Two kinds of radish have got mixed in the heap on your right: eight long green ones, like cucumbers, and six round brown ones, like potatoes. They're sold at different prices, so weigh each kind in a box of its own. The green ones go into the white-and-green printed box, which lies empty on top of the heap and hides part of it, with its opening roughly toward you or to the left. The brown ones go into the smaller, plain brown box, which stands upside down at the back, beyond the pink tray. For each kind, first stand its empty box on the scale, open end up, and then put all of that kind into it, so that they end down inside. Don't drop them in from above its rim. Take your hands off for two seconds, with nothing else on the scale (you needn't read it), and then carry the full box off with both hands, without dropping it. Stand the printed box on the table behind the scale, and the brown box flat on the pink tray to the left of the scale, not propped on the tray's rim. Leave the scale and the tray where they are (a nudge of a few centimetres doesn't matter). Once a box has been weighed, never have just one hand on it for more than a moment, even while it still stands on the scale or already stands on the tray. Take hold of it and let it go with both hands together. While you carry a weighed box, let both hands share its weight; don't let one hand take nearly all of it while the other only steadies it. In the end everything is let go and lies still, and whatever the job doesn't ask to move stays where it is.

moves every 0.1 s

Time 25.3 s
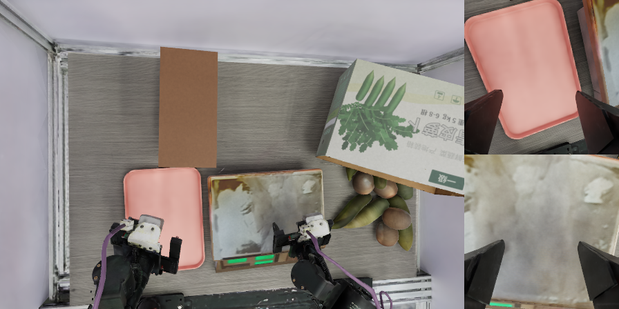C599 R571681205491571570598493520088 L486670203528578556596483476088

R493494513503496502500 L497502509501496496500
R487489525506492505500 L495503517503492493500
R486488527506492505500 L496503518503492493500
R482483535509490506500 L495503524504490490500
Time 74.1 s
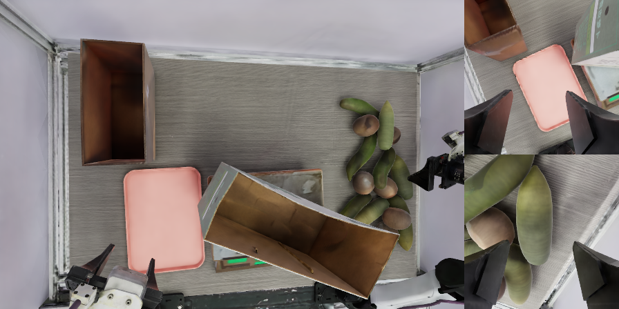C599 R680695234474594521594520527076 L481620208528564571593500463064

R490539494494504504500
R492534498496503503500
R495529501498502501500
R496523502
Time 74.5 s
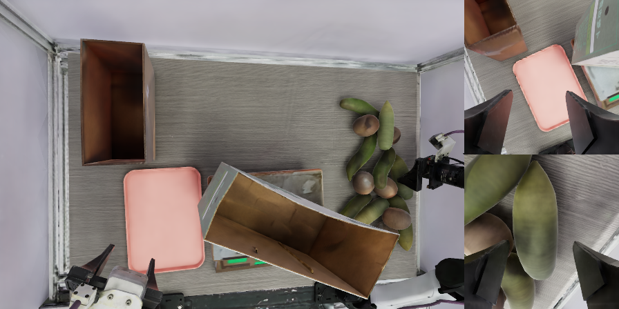C599 R678704232473594518594522524076 L481620208528564571593501463064

R496521501
R495517500
R495514501
R495511500
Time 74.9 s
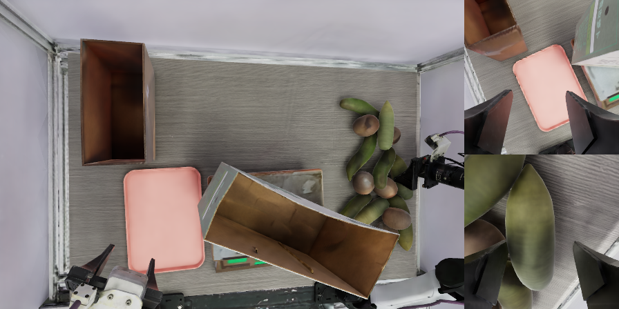C599 R679707233474594519595522524076 L481620208528564571593501463064

R495509499
R494508499498501502500
R494508499498501502500
R494508499497501502500
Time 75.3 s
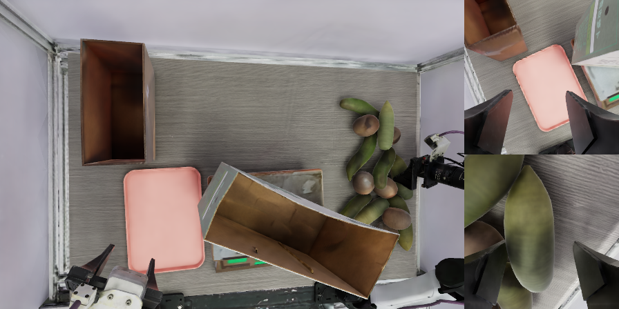C599 R679708233474594519595522523076 L481620208528564571593501463064

R495507499498501502491
R495505499498500501491
R496505499498500501493
R499505500
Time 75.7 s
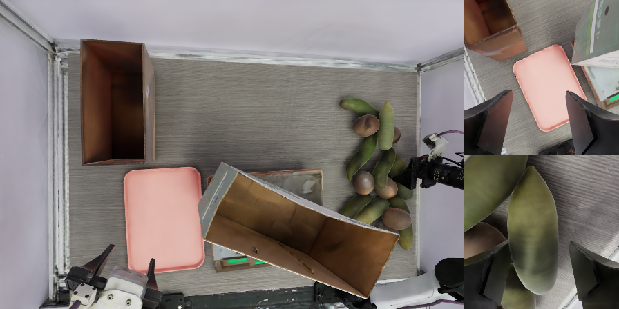C599 R678708233473594519595523522068 L481620208528564571593501463064

R499504500
R499504500
R499504500499499500460
R499504499499500501460
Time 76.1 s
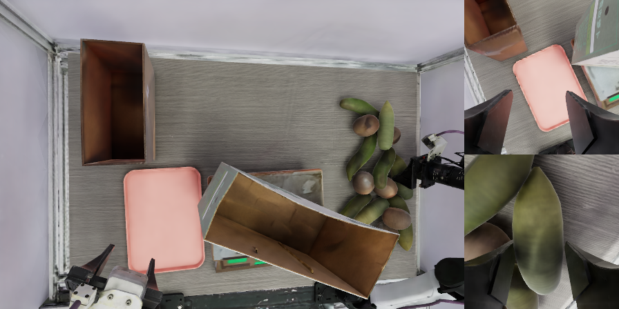C599 R676708232471594518594524522056 L481620208528564571593501463064

R502504501500500500460
R505504501500500499460
R505504501500500499460
R505504501500500499460
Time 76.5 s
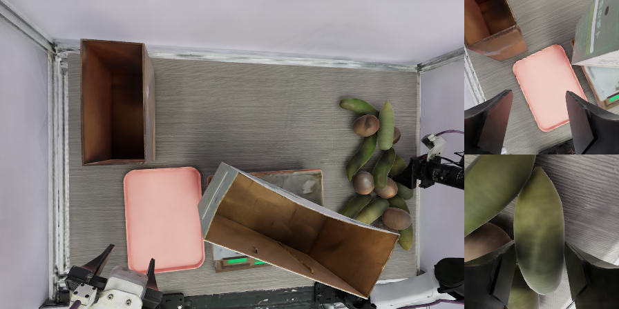C599 R676708232471594518594525522055 L481620208528564571593501463064

R505496501
R505489502
R506472502
R507456502
R508441502
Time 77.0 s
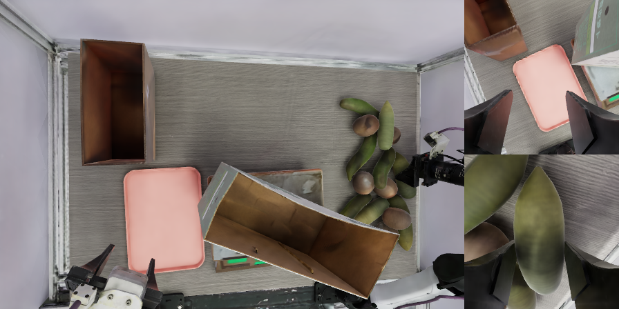C599 R678705234473595517595523522055 L481620208528564571593501463064

R504429500
R498435494
R494447488498499503490
R491466484497499504490
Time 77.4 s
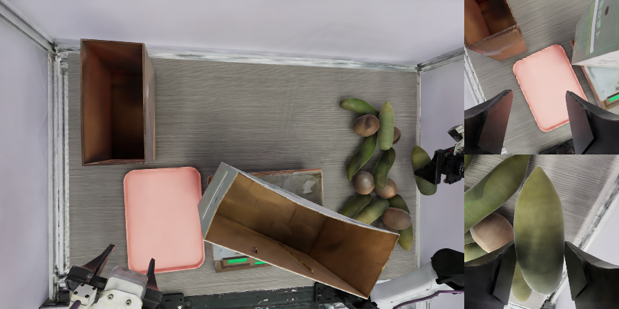C599 R681690238477595521596519523055 L481620208528564571593501463064

R490478483496499505490
R491482485498499504490
R494482489500499503490
R496481492
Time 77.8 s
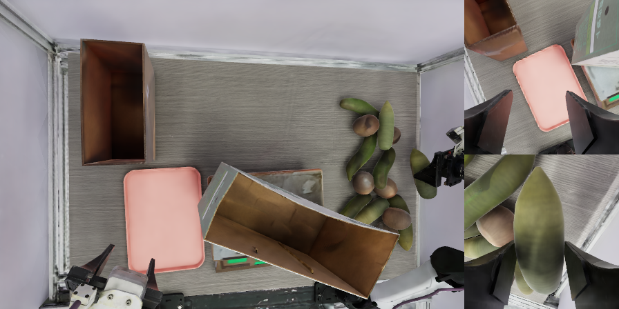C599 R680690236474595517595522522055 L481620208528564571593501463064

R496481493
R496481494
R497482497
R497484500503500501490
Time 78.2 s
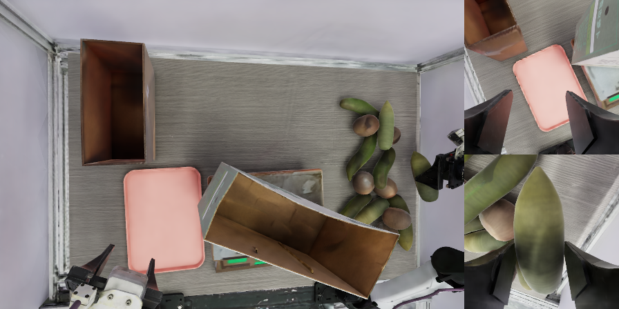C599 R680689234473595515595524522055 L481620208528564571593501463064

R497487501503500500490
R497490502
R498494501
R499496500
